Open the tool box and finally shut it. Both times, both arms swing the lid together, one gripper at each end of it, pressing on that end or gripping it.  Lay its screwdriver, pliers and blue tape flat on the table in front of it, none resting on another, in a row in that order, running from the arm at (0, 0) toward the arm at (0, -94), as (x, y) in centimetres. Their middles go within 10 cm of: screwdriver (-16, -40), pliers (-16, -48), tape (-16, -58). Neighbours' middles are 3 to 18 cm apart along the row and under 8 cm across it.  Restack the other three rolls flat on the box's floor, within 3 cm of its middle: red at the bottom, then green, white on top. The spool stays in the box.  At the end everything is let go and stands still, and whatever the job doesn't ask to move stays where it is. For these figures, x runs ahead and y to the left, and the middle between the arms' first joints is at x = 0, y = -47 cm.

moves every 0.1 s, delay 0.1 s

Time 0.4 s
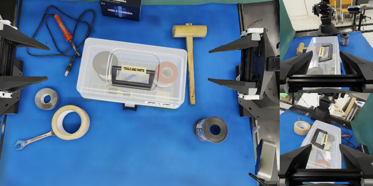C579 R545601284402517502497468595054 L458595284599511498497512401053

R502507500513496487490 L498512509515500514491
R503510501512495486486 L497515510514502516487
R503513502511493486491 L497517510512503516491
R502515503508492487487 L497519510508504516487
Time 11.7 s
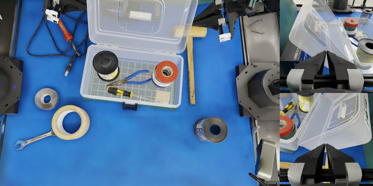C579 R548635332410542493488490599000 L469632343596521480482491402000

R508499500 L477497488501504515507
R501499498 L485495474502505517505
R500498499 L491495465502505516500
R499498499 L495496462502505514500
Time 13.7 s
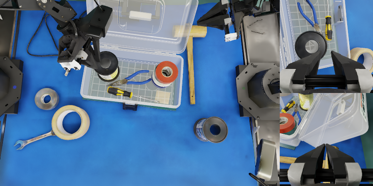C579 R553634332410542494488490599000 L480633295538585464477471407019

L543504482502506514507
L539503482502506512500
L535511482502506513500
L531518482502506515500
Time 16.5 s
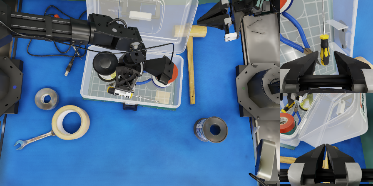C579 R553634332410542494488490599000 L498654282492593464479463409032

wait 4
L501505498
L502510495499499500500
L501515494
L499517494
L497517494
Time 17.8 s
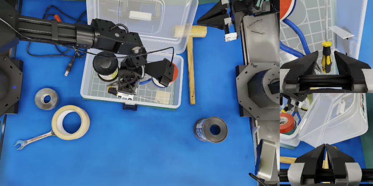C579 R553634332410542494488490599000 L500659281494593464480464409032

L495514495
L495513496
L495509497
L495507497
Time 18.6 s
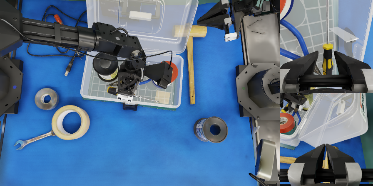C579 R553634332410542494488490599000 L499662280493593464480463409032

L498502498
hold
hold
hold
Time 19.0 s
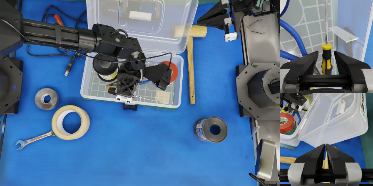C579 R553634332410542494488490599000 L499663280492593464479463409032

hold
L500500500500500500469
L500500500500500500469
L500500500500500500483
L500500500501500500484
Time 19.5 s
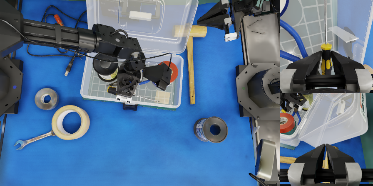C579 R553634332410542494488490599000 L499663280492593464479463409017

L500500500501500500484
L500500501500500500484
L501490502
L501480504
L502462505
L506444507
L508436505501499496490
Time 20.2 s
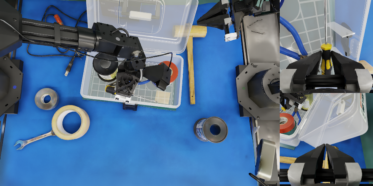C579 R553634332410542494488490599000 L497661279488592463480462410017

L507437505501499496490
L505456504501499496490
L505472504501499496490
L505483503500498496490
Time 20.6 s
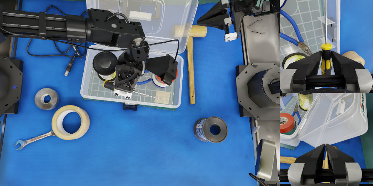C579 R553634332410542494488490599000 L498645280488593464479462410017

L505485503500499496490
L505485503500499496490
L505485503500498496490
L504488503500498497490
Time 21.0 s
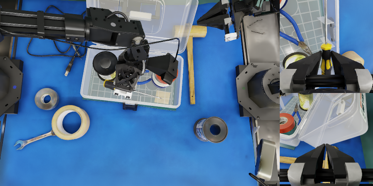C579 R553634332410542494488490599000 L498643280490593464479463410017

L502493503
L502497502
L501498502
hold
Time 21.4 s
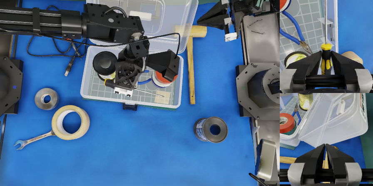C579 R553634332410542494488490599000 L499641281492593464480463409017

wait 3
L497496493500508500490
L496491486500515500490
L492492473500518500490
L489497460501517501490
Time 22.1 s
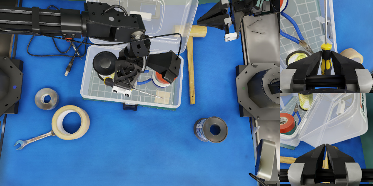C579 R553634332410542494488490599000 L498639279489593464472463411017

L489499459501515500490
L487500458500515500490
L484504460500515501490
L484506462500514501490
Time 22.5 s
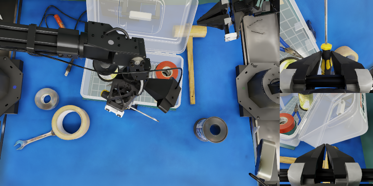C579 R552634332410542494488490599000 L496637266484593467457463417017

L483506463501516501490
L483507467501517501490
L484508476501520502490
L486509482501522502490
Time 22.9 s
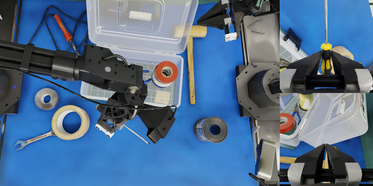C579 R552634332410542494488490599000 L491638255479593470443464426017

L488511487501522502490
L490514489501522502490
L491521490501523503490
L491524491501523503490
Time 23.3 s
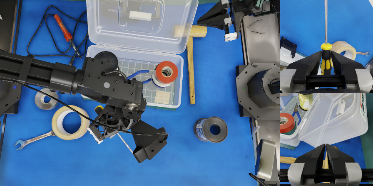C579 R552634332410542494488490599000 L488638251473593477426465443017

L492528493501523503490
L493531493501523503490
L494535494502523503490
L495537495502522503490
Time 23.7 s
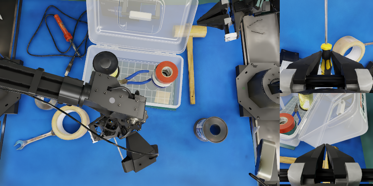C579 R552634332410542494488490599000 L486644250468593485413465465017

L495537496502522503490
L496535498501521503490
L496527498501515503490
L496525499502513503490
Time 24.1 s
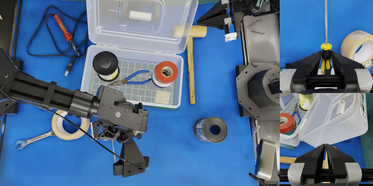C579 R552634332410542494488490599000 L485652249465593493408464487017

L496524498501514502490
L496524498501514502490
L495521497501510503490
L495518497502506503490
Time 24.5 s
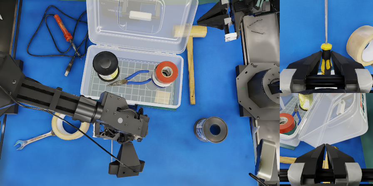C579 R552634332410542494488490599000 L486657249465594498406465499017

L495518498502504503490
L495519498501503503490
L495520498501502503490
L494520498501502503490
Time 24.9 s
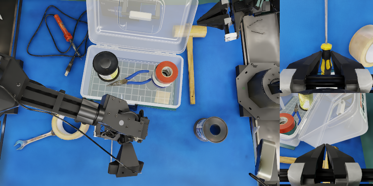C579 R552634332410542494488490599000 L486659249465594499406465501017

L493517497501502503490
L492514498501502503490
L492513498501502504490
L491513498501502504490
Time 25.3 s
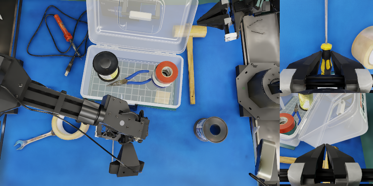C579 R552634332410542494488490599000 L487661249466594499406466501017

L491513498501502504490
L491513499501502504490
L493510499501502503490
L495506499
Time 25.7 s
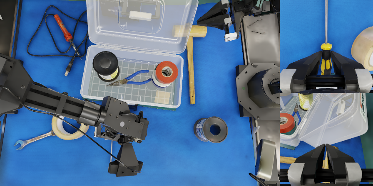C579 R552634332410542494488490599000 L485663249464593500407464502017

L497503499
L499502500
hold
hold
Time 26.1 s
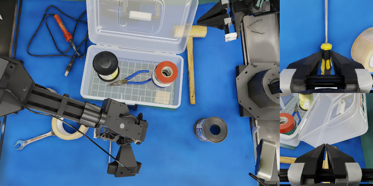C579 R552634332410542494488490599000 L484664248463593500407463503017

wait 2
L500499500500500500523
L500499500500500500523
L501500501500500500518
hold
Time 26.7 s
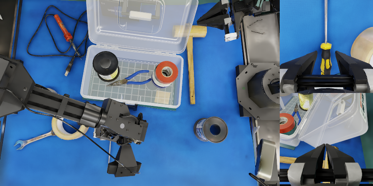C579 R552634332410542494488490599000 L484664249462593501407462503037

hold
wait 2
L502493500
L505485500
L508475500
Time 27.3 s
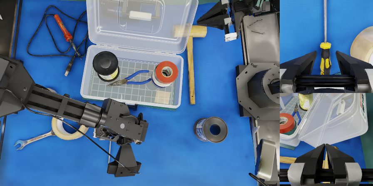C579 R552634332410542494488490599000 L484664249462592501408462503039

L511468500
L512466501501492497500
L512467502503484495500
L512467504503480494500
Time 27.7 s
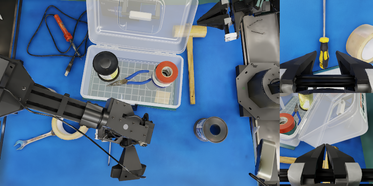C579 R552634332410542494488490599000 L486656248461592501408461498039

L514466508503478493500
L514469512503478493506
L514470514503478492506
L513474516503478492505
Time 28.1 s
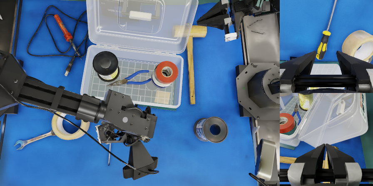C579 R552634332410542494488490599000 L490649250465594498410466473043

L513475518503478492500
L512479521503478493500
L511482525503478493500
L510485527504478493500
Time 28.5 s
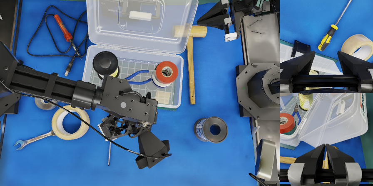C579 R552634332410542494488490599000 L493644254471596495417472452046

L510486529504477493500
L510487529504478493505
L509489530504478494505
L510490530504478494505
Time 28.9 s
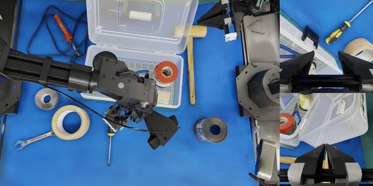C579 R552634332410542494488490599000 L497642264479597494433481429049

L509491530504478494500
L510492531505478493500
L510493530505478493500
L509494530505478493500
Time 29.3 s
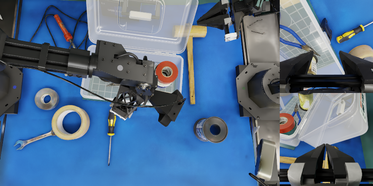C579 R552634332410542494488490599000 L499643272484598494450487415053

L509495530505478493500
L510497532505478493506
L510498532504478493506
L509500530504478493505
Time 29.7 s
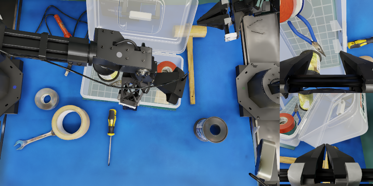C579 R552634332410542494488490599000 L503644282491600497476495403056

L508503527505477493500
L507505523505478493500
L506507519505478494500
L504509514505480494500
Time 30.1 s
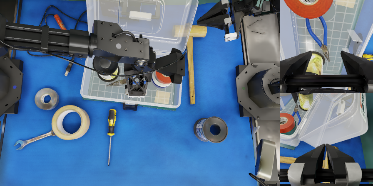C579 R552634332410542494488490599000 L505647290496600500499500400060

L503509511504482495500
L502508509503486496500
L501503507502491497500
L501503505502496498500
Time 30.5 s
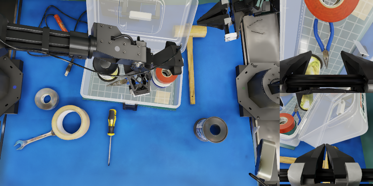C579 R552634332410542494488490599000 L506651292500600505521505402060

L501504505501498498500
L500506504
L500508504
L500509504
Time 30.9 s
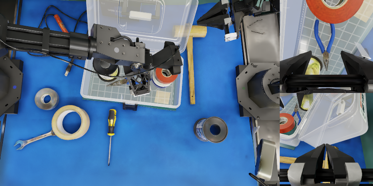C579 R552634332410542494488490599000 L506653293502600505522505403060

L500507504
L500505504
L500503504
L500503504
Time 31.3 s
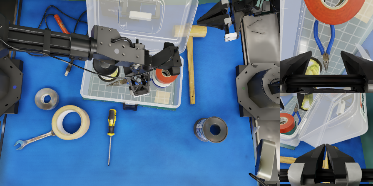C579 R552634332410542494488490599000 L506654293502600505522505403060

L500503504
L500503504
L500502504
L500501504
L499500503
hold
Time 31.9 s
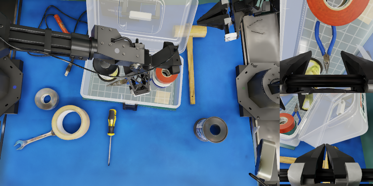C579 R552634332410542494488490599000 L506655294502600506523505403060

hold
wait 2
L500505501
L500511502
L500516502
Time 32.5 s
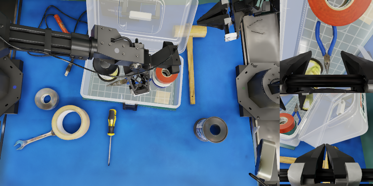C579 R552634332410542494488490599000 L506656294502600506523505403060

L500516502
L499513501
L499509500
L500507501
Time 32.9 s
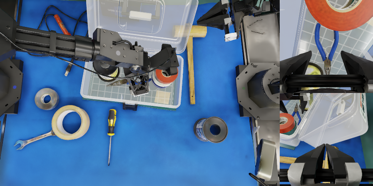C579 R552634332410542494488490599000 L506661294502600506523505403060

L499509501
L499510501
L499509501
L500507500
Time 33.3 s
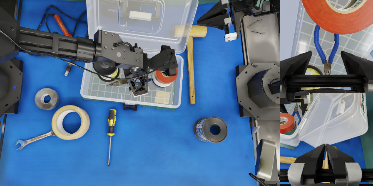C579 R552634332410542494488490599000 L506663294502600506523505403060

L499506500
L500503500
hold
hold
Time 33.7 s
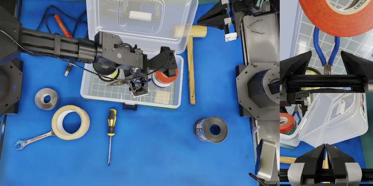C579 R552634332410542494488490599000 L506665294502600506523505403060

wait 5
L500499500501500500460
L500499500501500500460
L500500500500500500460
L500500499500500500460
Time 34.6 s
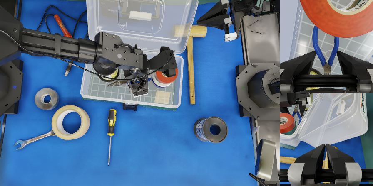C579 R552634332410542494488490599000 L506665295502600506524505403043

L500500499500500500460
L500500500500500500460
L499489499
L497478499
L497459498
